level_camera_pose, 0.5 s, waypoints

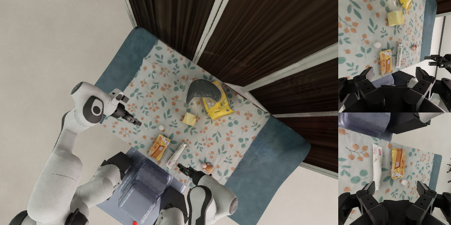R 80 1015 -255, -55 79 28, -70 -62 36, 85. L -176 944 0, 59 71 -39, 59 -71 -39, 85. Camera 1217, 0 100 4, 100 0 0
R520754186445579528430438536085 L456736250559571461559429461085

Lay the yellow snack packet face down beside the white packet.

done
